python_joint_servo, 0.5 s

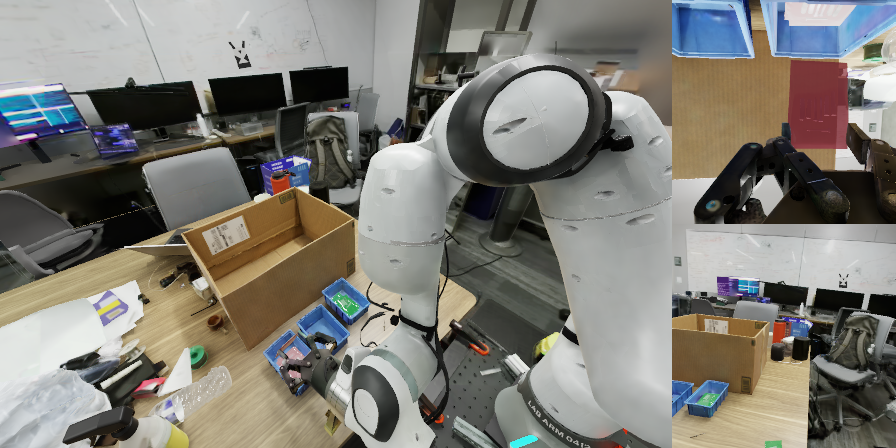R joints 12 35 35 -150 -146 92 164, 435 311 146, 96 17 -23, -17 98 1, 53. Camera 99 395 738, 65 -47 -59, -62 -79 -5
arm.servo_j([0.203, 0.605, 0.605, -2.626, -2.551, 1.598, 2.854])
arm.gripper.move(0.053)

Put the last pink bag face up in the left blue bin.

arm.servo_j([0.191, 0.620, 0.614, -2.618, -2.551, 1.589, 2.835])
arm.gripper.move(0.014)
